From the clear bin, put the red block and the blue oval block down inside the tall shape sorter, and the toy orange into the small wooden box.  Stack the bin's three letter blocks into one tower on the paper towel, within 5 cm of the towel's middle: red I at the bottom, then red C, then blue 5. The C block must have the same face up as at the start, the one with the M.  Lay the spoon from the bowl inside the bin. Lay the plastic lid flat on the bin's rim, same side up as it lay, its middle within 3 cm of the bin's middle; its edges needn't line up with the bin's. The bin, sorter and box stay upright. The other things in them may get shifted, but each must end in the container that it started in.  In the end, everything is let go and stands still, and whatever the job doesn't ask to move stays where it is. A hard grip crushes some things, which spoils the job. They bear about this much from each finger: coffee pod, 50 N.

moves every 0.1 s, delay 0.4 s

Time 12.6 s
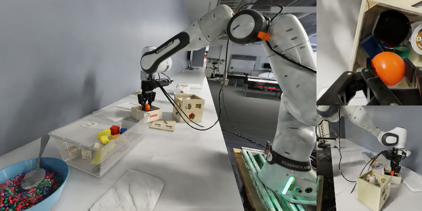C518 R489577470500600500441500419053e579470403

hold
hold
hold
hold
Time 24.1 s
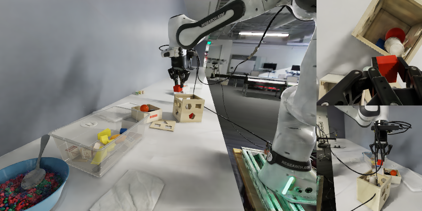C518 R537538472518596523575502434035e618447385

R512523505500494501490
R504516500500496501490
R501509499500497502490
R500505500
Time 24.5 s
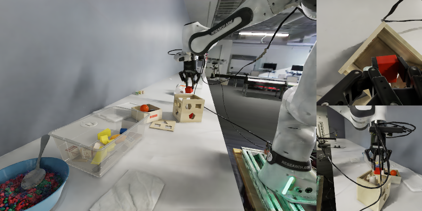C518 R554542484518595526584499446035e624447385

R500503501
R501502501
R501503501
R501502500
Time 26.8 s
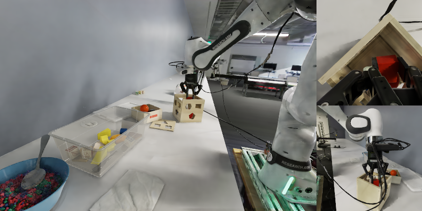C518 R556560483514596526588501452035e621447387

R501517507502502499490
R501510506502502499490
R501505505501502499490
R501503505501502499490
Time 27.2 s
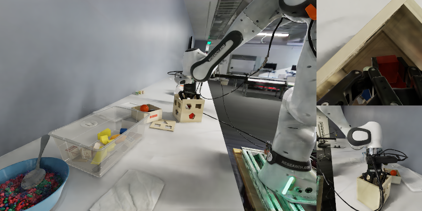C518 R555573483514596526587500452035e615449391

R501503505501502499490
R501503505501502499490
R501503504
R500502504
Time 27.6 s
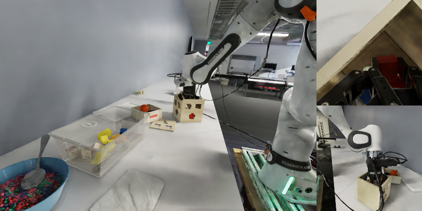C518 R555575484514596526587500452035e613450393

R499501503
R498500503
R498499503
R498499502
hold
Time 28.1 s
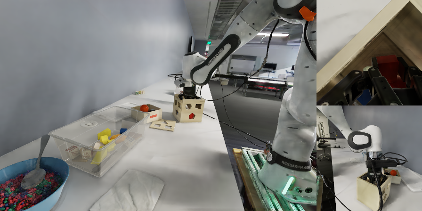C518 R556576484515595526587500450035e613450393

hold
hold
hold
hold
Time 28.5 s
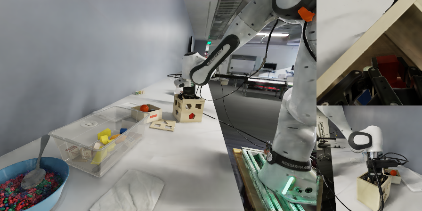C518 R556576485515595526587500450035e612450393

R501500499500500500514
R501500499500500500509
R500500499500500500509
hold
hold
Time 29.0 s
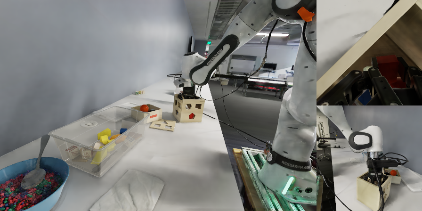C518 R555576485515595527587500450035e612450393

hold
hold
hold
hold
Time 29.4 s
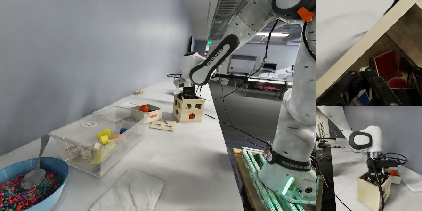C518 R555576485515595527587500450043e612450393

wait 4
R501491499
R501482500
R501466500
R501451499
R496439494
R491433489498497500500
R475439473496494500500
R459449459494492501500
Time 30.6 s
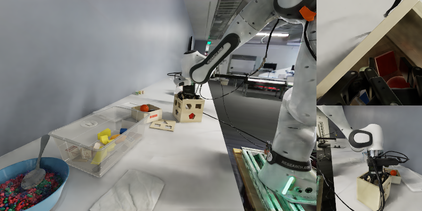C518 R555573485515595527586500449043e614450392

R443465444492490501500
R434477437491489501500
R430487435490487501500
R430492437490487501500
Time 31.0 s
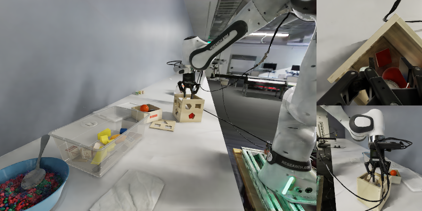C518 R552555483515595528587501451043e620447387

R430495439489486501500
R429497441489486501500
R427498441489485500500
R426498441489485500500
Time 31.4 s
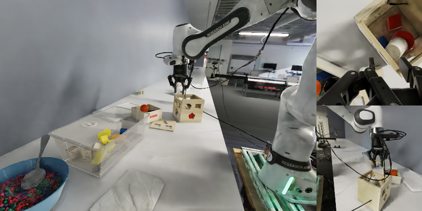C518 R533547465510596525592500460043e620447384

R425498441488485500500
R424497441488485500500
R423500441489485500500
R423503441489485500500
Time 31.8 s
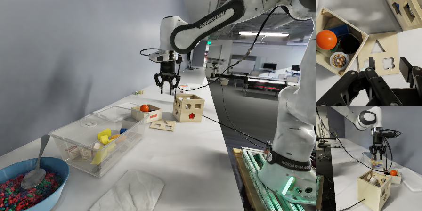C518 R513546447505598519596500472043e613448383

R426515443490486500500
R430525446491487499500
R442540457492489499500
R452551465492490499500
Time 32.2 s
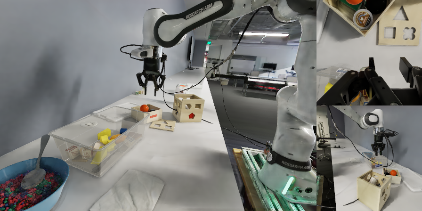C518 R492545429502599512599500485043e602451384

R466553478493492500500
R475549488494493501500
R484536494495495501500
R488524495496496501500
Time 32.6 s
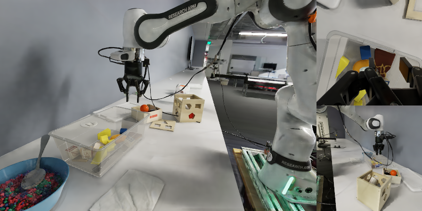C518 R475552414501600506600500496043e590457384

R491511496496497502500
R492503496496497502500
R492500496497498502500
R493499496497498502500
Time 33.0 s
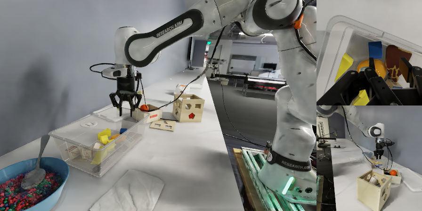C518 R470567410502600503600498500043e581463385

R493500495497498502500
R494500495497498502500
R495500496497498501500
R496501498
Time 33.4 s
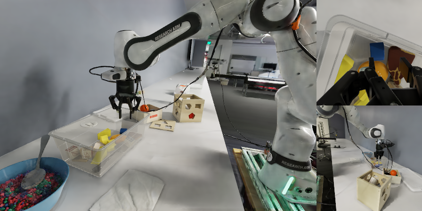C518 R469569410502600503600498501043e580464385

R497501500
R499502501
hold
hold
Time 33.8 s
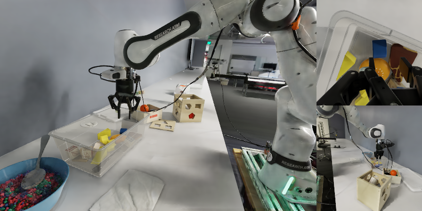C518 R468568409500600500600500502043e580464385

hold
hold
hold
hold
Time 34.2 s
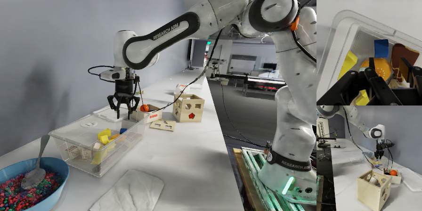C518 R468569409500600500600500503043e579464385

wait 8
R500507500501499500500
R499514501502497500500
R499526501503496500500
R498537502504494500500
R498540503504495501500
R498538505504496502500
R499529505504498502500
R499521505504498502500
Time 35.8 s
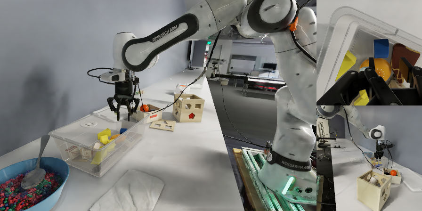C518 R468572408501600500600499505043e578465385

R499511505503498502500
R499506504503499502500
R499503504503499502500
R499502504503499502500
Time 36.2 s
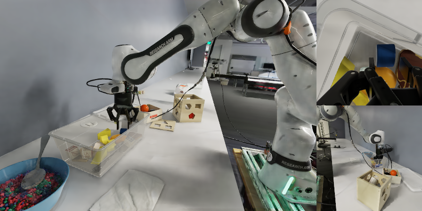C518 R467582408502600501600498507043e575468386

R499503504503499502500
R499503504503499502500
R500503503
R501502501
hold
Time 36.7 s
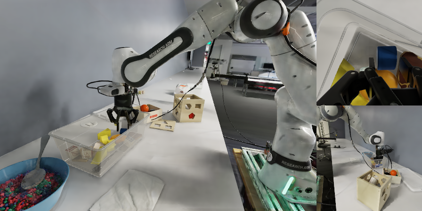C518 R467583409501600501600498507043e574469386

hold
R501498499
R501498499
R501498499
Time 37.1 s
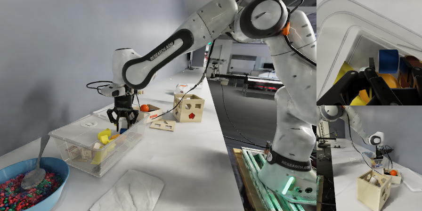C518 R467584410500600503600500509043e574469386

R501498499
R501498499
R501498499
R502499499
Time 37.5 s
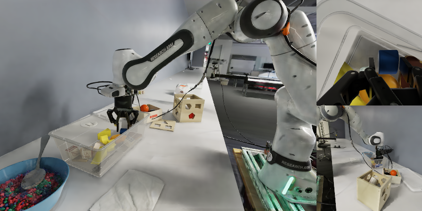C518 R467585410500600504600500508043e574469386

hold
hold
hold
hold
hold
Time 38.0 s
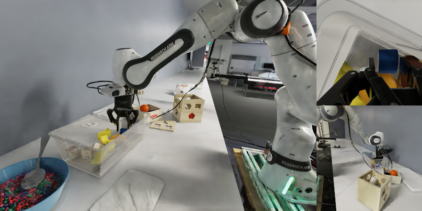C518 R467584410500600504600500508043e574469386

hold
R499500501500500500460
R499500501500500500460
R499500501500500500460
R499500501500500500470
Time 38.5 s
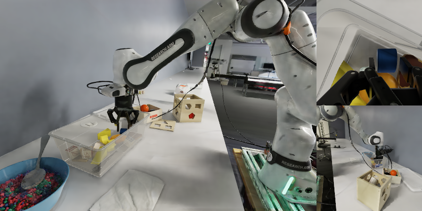C518 R467584409500600504600500508043e575468386

R499500501500500500472
R499500501500500500472
R499500501500500500472
hold
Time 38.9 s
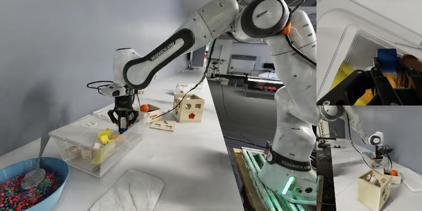C518 R467584409500600504600500508029e575468386

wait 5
R499491500
R498482500
R499460500500501500490
R501442500501503499490
R508425503502505498490
R513416506503507498490
R524420514503508497490
R532427521503509497490
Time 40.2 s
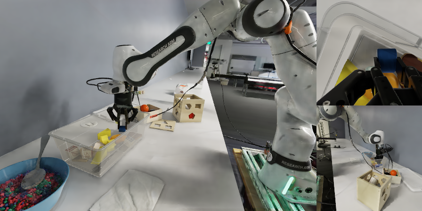C518 R466579410499600504600501508029e576467385

R545443532504510497490
R554456541504510497490
R565473548504511497490
R574486551504512497490
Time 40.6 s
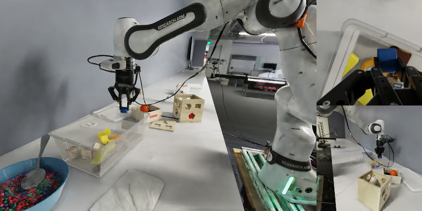C518 R469555412500600507600500501029e584461384

R580496552505513497490
R583501551505513498490
R582503550505513499490
R579503550505513500490
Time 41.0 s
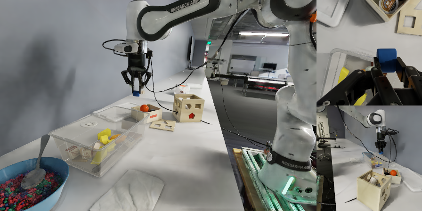C518 R481541426502599512600499491029e594455384

R578503550505513501490
R576503550505513501490
R575504550505512501490
R574505550504511501490
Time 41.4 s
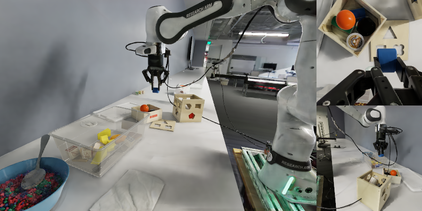C518 R504540445508598518597496477029e606450385

R572511549504510501490
R570516549504510501490
R562528543503508501490
R554538537503507501490
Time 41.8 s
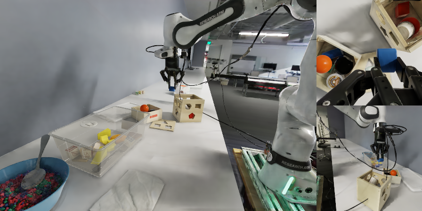C518 R527540463512597523593497464029e617448385

R536549524502505501490
R522556514502504501490
R508556505
R501554502
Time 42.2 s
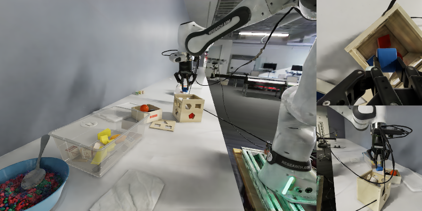C518 R547544479516595526588498453029e622447385

R499548502
R499543503
R500533504
R501526504
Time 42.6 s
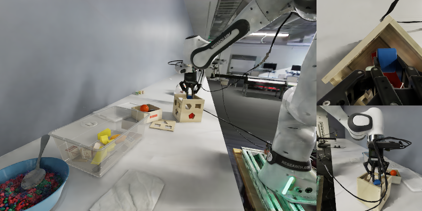C518 R555558484516595527587499450029e621447388

R501516505
R501509504
R502504504
R502502504
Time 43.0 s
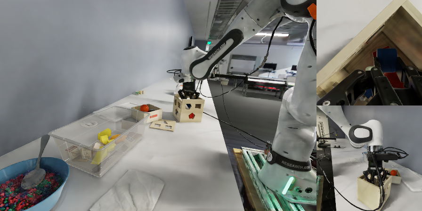C518 R555570483516595527587499450029e615449391

R502502504
R502502504
R502502503
R501503501
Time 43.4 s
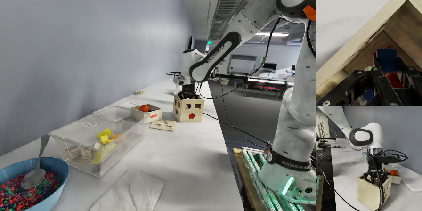C518 R554573483516595527587499450029e614449392

R500503500
R499502499
R498501499
R498500499
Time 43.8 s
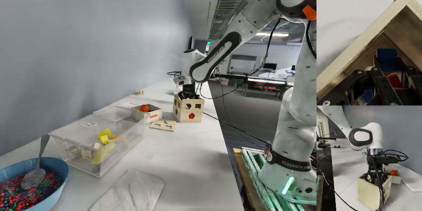C518 R555573484516595527586500449029e614449392

hold
hold
hold
hold
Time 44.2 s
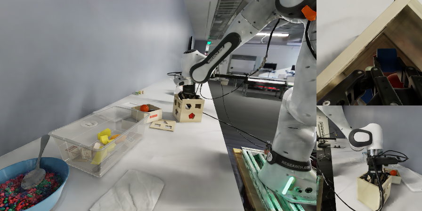C518 R555573484516595527586500449029e613450392

hold
R500499500499500500514
R500499500499500500514
R500499500499500500514
R500499500499500500507
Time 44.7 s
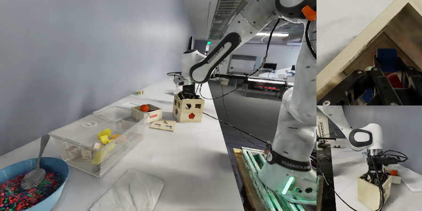C518 R555574484516595527586500450029e613450392

hold
hold
hold
hold
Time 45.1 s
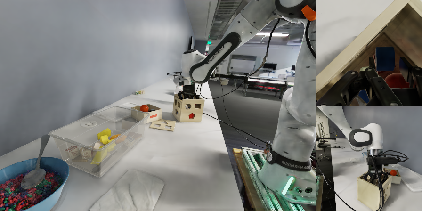C518 R555574484516595527586500450043e613450392

hold
hold
hold
hold
hold
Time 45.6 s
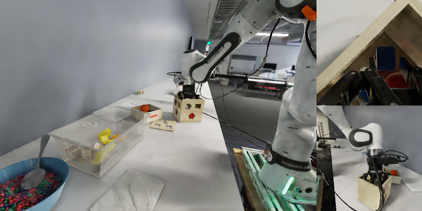C518 R555573484516595527586500449043e613450392

R500491500
R500481500
R499465499
R499451498
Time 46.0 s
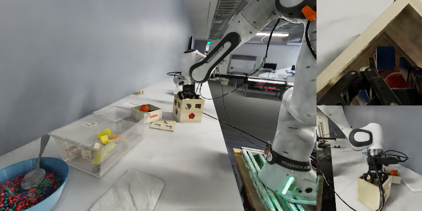C518 R555573484516595526586500450043e613449392

R494442490
R489437483500499503500
R473447465499498504500
R460459450498498504500
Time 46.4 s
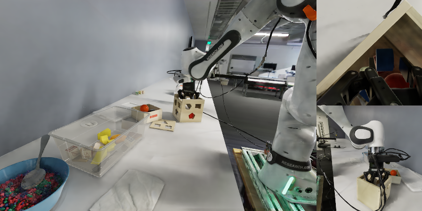C518 R555569485517595526586498449043e615449391

R448476436497497505500
R441488430497498505500
R439498429497499505500
R440503430496500505500
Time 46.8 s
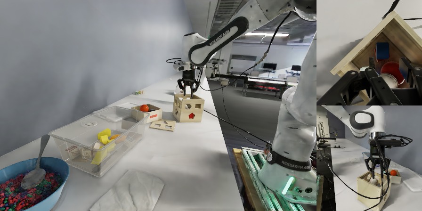C518 R550552481515596525587500450043e621447387

R440505432496500506500
R439506434496500506500
R437507435496500506500
R435507436496500507500
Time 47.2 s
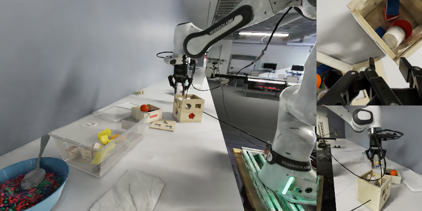C518 R532548460508597521589502455043e623447383

R432508437496500507500
R431509437496500508500
R429510438496500508500
R429510437495500509500
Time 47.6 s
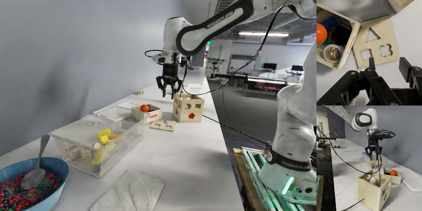C518 R515549437502599516590505458043e619447381

R428510437495500509500
R428510437495500508500
R427510437496500508500
R426510436496500508500
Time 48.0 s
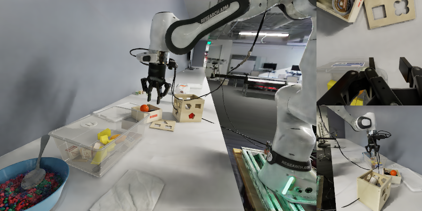C518 R497550416495599510591508461043e611448380

R425510435496501508500
R424511435495501507500
R424515435495501507500
R424519436496501507500
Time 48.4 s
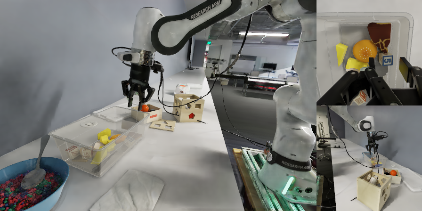C518 R479552395488599504592513463043e600452379

R430529443496501506500
R436536449497502506500
R450542466498502505500
R463545481499502504500
